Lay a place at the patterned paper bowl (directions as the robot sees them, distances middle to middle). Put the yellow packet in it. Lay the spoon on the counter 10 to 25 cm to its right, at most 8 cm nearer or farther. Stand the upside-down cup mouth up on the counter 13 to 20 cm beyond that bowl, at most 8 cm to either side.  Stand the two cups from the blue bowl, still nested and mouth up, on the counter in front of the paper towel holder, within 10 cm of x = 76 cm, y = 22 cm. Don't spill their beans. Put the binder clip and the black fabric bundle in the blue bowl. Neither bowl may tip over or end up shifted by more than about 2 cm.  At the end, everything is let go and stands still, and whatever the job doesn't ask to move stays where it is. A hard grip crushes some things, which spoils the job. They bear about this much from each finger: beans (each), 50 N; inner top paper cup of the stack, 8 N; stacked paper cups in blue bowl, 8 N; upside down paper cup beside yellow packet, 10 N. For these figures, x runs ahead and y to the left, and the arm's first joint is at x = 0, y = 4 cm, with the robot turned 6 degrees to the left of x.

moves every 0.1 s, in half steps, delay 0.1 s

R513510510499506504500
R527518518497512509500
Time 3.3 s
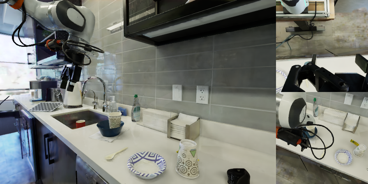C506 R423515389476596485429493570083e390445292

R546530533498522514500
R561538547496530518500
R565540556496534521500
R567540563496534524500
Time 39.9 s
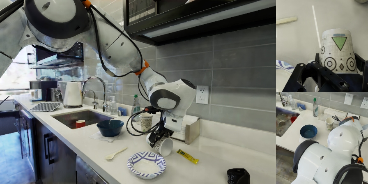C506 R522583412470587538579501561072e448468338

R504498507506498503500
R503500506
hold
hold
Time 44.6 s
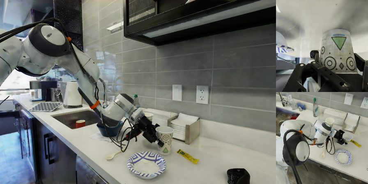C506 R535579406573549453553502585072e416478369

R497502509501494496512
R497502509501494496512
R497502509501494496510
R497500509503494497500
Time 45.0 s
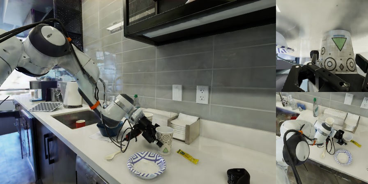C506 R535580406573549453553502585083e416479369

R499498507503496497500
hold
hold
hold
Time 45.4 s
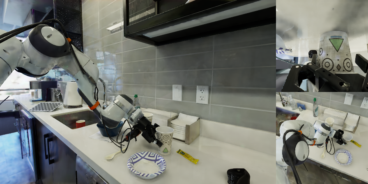C506 R535580407575548454552501586083e416479369

hold
hold
hold
hold
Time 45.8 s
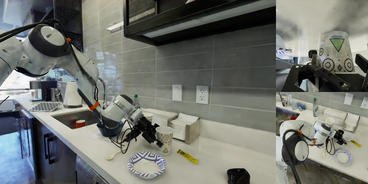C506 R535580407575548455552500586083e415479369

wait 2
R479488505
R461478509
R442466520
R428456526
R431440523502506504500
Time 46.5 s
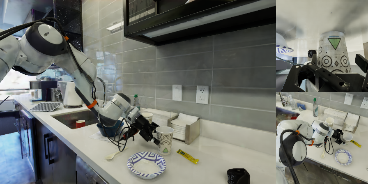C506 R530578410576548456550500587083e413477368

R438432518507508510500
R460422504515514519500
R479416491520520528500
R498414479525522535500
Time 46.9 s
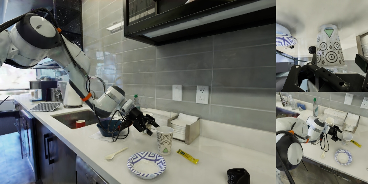C506 R523568415574551457552496585083e410471363

R512414476529522539500
R529426472532522542500
R539438471532522542500
R550458470531520540467
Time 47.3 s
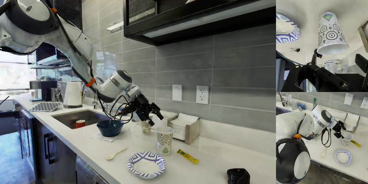C506 R527556411560569460562491578083e415463354

R559476470528518538467
R563498472528518538469
R564514476526516536479
R565530481528516535489
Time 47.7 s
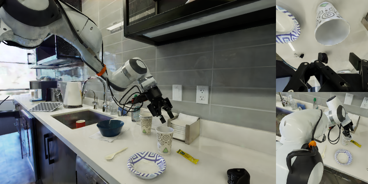C506 R537551403543584466573490568057e423460348

R568544487529514533500
R565562496529514533500
R564574500529514533500
R558586506530514532500
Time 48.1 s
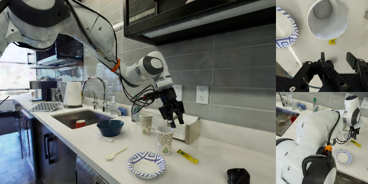C506 R545556396526594477581492558050e432462346

R551586510528512529500
R537570516520506522500
R530560520517504519500
R523554525516502518500
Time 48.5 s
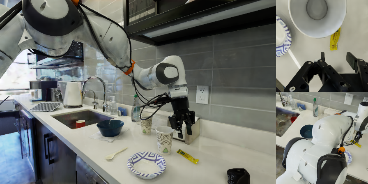C506 R552566393513598486586495551050e441468346

R522550524516502518500
R520546519515502517500
R516538518513500515500
R513534518512500514500
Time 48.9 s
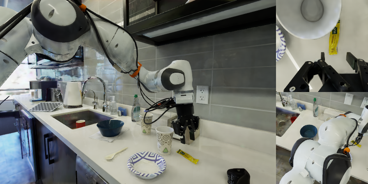C506 R554572393508599492588496547050e445471346

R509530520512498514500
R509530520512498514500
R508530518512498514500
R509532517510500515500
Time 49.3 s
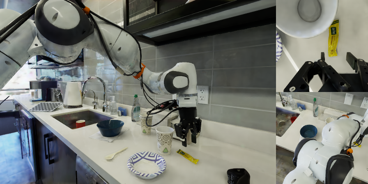C506 R556574393506600496589497546050e448473346

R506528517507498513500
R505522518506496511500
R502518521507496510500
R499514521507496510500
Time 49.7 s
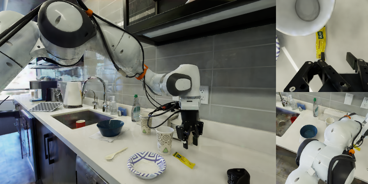C506 R557576392504600497590498544050e450474346

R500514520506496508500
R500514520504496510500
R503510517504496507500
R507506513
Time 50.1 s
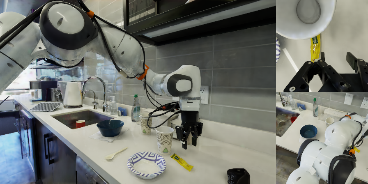C506 R556578394501600499589500545050e450475346

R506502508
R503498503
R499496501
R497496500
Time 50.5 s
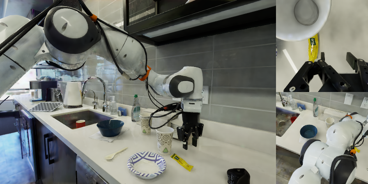C506 R557578395500600500589500546050e452477347

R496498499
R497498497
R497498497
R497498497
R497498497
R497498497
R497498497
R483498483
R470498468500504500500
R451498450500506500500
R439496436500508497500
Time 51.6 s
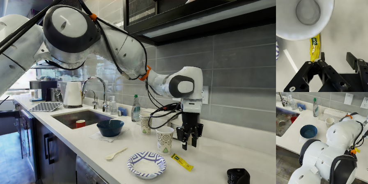C506 R555579393499600500589501545050e451476346

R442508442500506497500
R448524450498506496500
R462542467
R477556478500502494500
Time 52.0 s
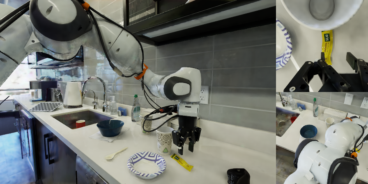C506 R549581387497600500591502542050e448471343

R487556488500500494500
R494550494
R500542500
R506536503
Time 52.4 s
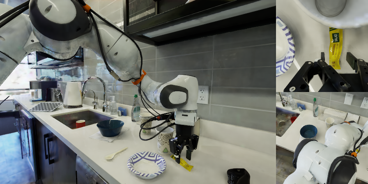C506 R546588384497600499591503542050e447470343

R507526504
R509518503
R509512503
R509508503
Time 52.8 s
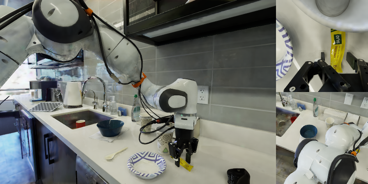C506 R546591384497600499591503542050e448471344

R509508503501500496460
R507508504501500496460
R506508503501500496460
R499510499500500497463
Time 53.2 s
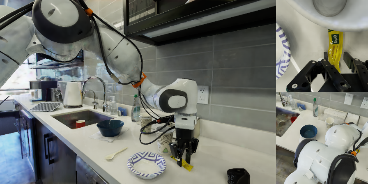C506 R547591385499600500591501542033e448472344

R494508497499500499473
R494508497499500499476
R494508497499500499476
R494508497499500499476
R494508497
R494508497
R494508497
R493508496
R493488496
R493466496
R493440496
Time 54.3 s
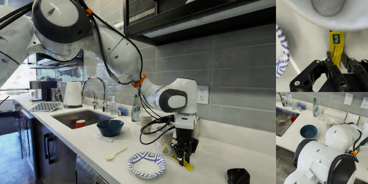C506 R547590385500600500591500542024e448471344

R493414496
R491404492497500503480
R488404489496500504481
R491426486494500503481
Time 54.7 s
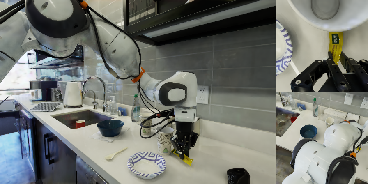C506 R548583386501600502591498542019e446468342

R494450486493500502482
R494470486493502502490
R494482486493502502490
R494484486493502502490
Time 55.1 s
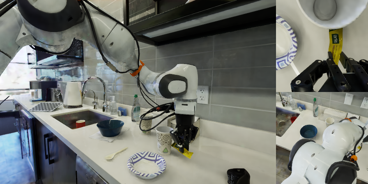C506 R547577386501600503590498543019e444466340

R494484486493502502490
R496484490493502502490
R497484494
R500488500
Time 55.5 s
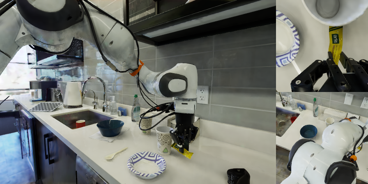C506 R546576384500600500590500543019e444466340

R501492501
hold
hold
hold
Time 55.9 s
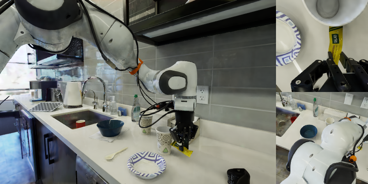C506 R546575384500600500591500542019e443465340

R503504500
R503504500
R503504500
R503504500
R503502500
R503502500
R503502500
R491500486500496500490
R479496469500494500490
R463492451500490500490
R446486438503486500490
R430480434504482498490
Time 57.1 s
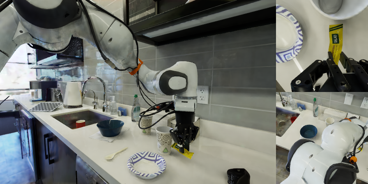C506 R545575380499600497590502543019e442464339

R421478435507478498490
R407480447507476498490
R399486459507476498490
R392492474508476497490
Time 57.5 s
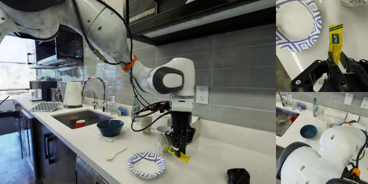C506 R537573371498600496587503549019e437458332

R389496486508474497490
R390500500508476497490
R391502507508476497490
R396506517507478496490
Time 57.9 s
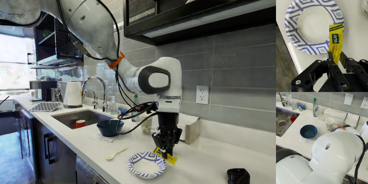C506 R524573369498600496582504557019e430452326

R404508522507480496490
R424506519507484496490
R444514516507490496490
R459520511507494496490
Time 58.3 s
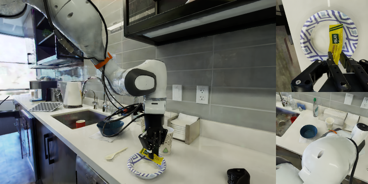C506 R513575372498600496576504564019e425449322

R468524508507496496490
R473522508507496496490
R479520508507496496490
R485518507507498496490
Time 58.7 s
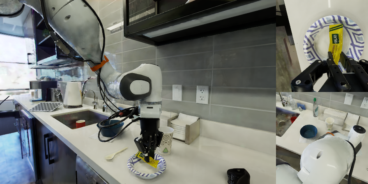C506 R509578372498600497575503566019e424449322

R487520507507498496490
R489522509506498497490
R492524509506498497490
R493522510506498497490
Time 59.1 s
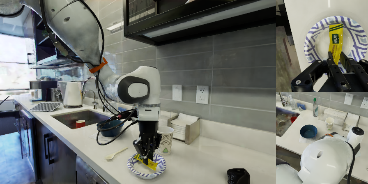C506 R509580372499600497575503566019e425449322

R493516510507498498490
R493512510507498498490
R493508513507498498524
R493506513507498498524
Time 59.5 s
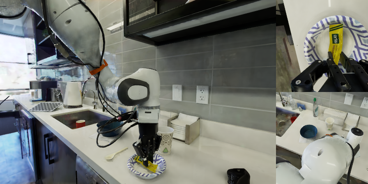C506 R509582372499600496575503566019e425449323

R493506513507498498524
R493506510507498498515
R494506503506498500506
R497502500
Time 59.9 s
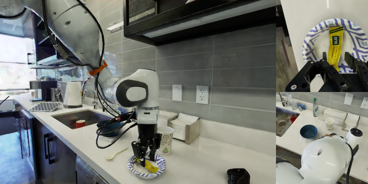C506 R508583373500600499575501566043e425449323

hold
hold
R501496499
R500496497
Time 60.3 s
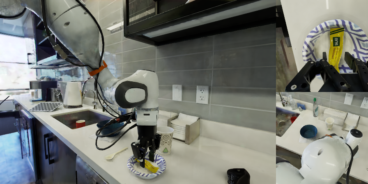C506 R508583373500600500575500567043e425449323

hold
hold
R499496501
R499496501
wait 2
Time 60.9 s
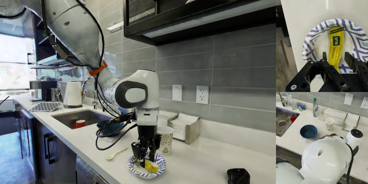C506 R508583373500600500574500567043e425449323

hold
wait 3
R499482499
R500462497
R514456486499488501500
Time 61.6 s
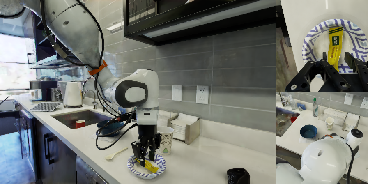C506 R508582373500600501575500567043e425449322

R526454472497478500500
R548468455496464499500
R564482445494456500500
R572494439493450499500
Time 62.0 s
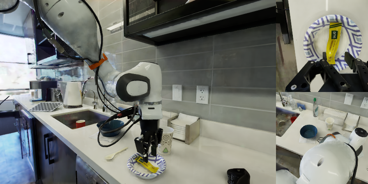C506 R511577371500600503566498575043e424448319

R579502440492448500500
R581508444493448502500
R582512448493448502500
R584514450493448502513
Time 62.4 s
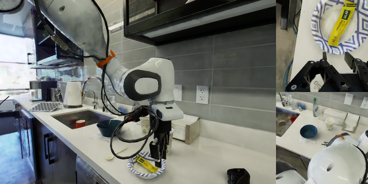C506 R520575361501600503544497590043e426448318

R585516451493448502513
R585516451493448502511
R585514451494448503500
R585514451494448503500
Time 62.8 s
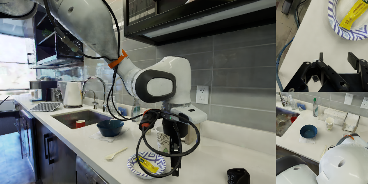C506 R530575353502600502519497598056e431451319

R587514453494446503500
R584516455494448503500
R577518463494452503500
R564518473494462503500
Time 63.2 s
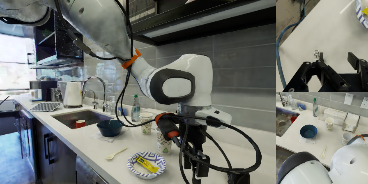C506 R541575344502600502492498600056e437453320

R556516479494468503500
R551516485494474503500
R545514488496476504500
R539514488496480504500
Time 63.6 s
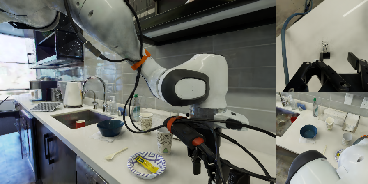C506 R547576340502600502476499597056e441456321

R535514489496484504500
R532514492496486504500
R531514494497486503500
R531514494496486502500
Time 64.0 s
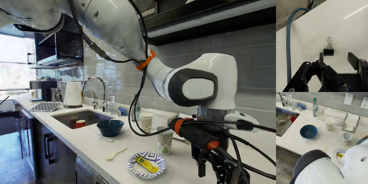C506 R550576338501600502468499595056e444457321

R528514494496488502500
R524514495496492504500
R520514500496496504500
R518514501
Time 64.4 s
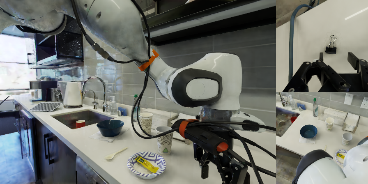C506 R552576337501600501464499593056e445458321

R516514504
R514514502
R514514502
R513512501
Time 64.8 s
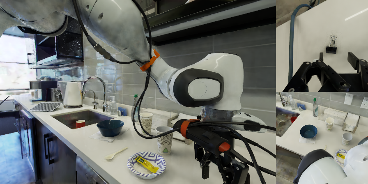C506 R553576337500600501463499593056e446459322

R510510501
R506506500
hold
hold
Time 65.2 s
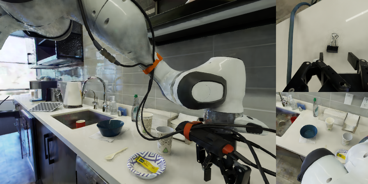C506 R554578337499600500463500593056e448460323

R499494499
R497496500
R496496499
R496496499
R496498499
R496498499
R496498499
R496498499
R494512500501506499500
R493526502501512499500
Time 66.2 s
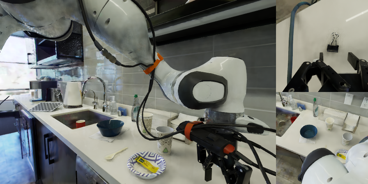C506 R555578337499600500463500593056e448461323

R492548500500514500500
R494566500499516499500
R503572500498514496500
R507572501497510494500
